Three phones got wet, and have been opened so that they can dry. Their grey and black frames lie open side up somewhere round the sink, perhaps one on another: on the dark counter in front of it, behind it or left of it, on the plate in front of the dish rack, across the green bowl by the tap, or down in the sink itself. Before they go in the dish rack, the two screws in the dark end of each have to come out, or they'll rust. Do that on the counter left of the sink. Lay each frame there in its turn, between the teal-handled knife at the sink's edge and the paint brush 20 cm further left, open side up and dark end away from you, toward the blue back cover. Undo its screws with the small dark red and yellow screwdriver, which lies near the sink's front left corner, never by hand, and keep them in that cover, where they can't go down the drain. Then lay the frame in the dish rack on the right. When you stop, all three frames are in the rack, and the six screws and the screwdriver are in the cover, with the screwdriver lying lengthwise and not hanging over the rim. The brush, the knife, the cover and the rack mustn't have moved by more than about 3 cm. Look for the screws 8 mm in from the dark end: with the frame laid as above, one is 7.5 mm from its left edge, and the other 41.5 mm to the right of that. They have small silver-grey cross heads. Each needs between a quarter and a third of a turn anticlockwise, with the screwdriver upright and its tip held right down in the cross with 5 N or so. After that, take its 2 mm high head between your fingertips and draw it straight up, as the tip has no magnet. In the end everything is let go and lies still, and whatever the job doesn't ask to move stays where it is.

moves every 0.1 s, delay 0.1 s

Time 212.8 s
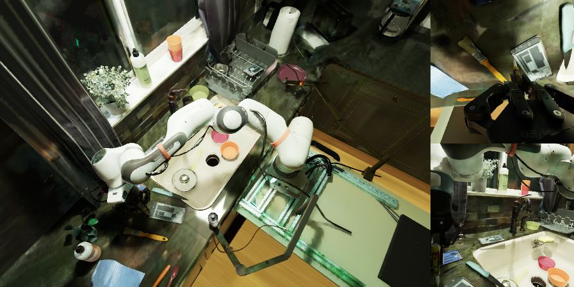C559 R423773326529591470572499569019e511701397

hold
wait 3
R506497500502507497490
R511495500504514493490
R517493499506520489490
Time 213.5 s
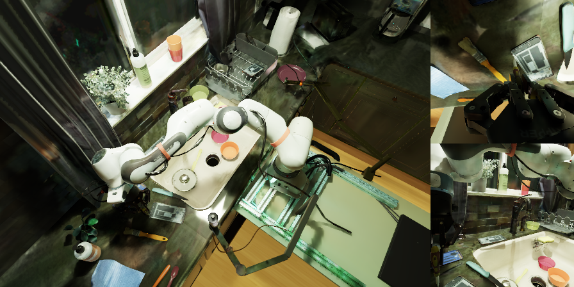C559 R423773326530590469575498566019e511701397

R521492501508522487490
R523492502510523486490
R524492503511524486490
R525494504512524486490
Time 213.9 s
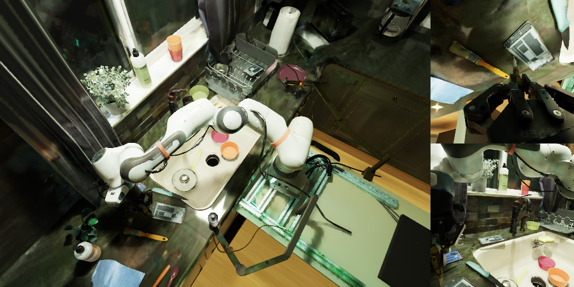C559 R427771325536587467586483548019e511700397

R526495504512524486490
R526498505512523486490
R527500506513523486490
R527503507513523486490
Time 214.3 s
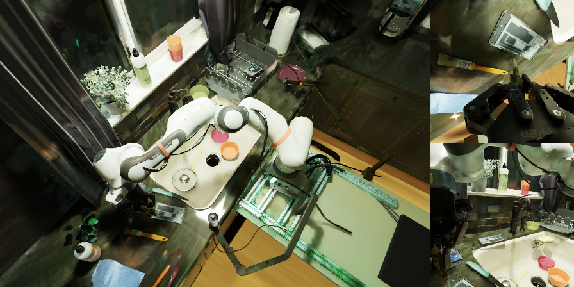C559 R432770323540585465591467526019e512698398

R528504507513523485490
R528506507514523485490
R527507507514523485490
R527508507515522485490
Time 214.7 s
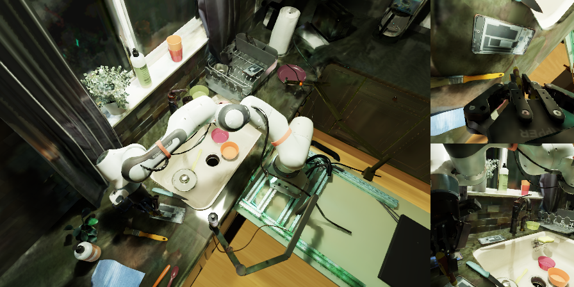C559 R437772323546581464588452502019e512697399

R527508506515522486490
R527509506515522486490
R527508505515522485490
R527509505516522486490
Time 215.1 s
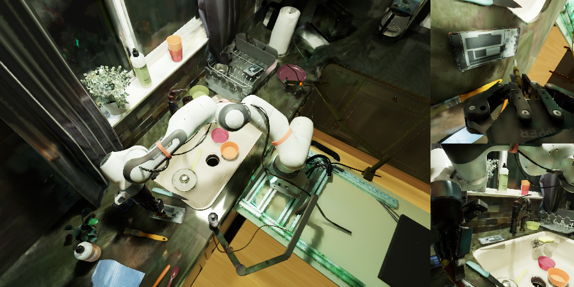C559 R443774323551578463577440479019e513696399

R526509505516522486490
R526510505516522486490
R526510504516522486490
R525510504517521486490
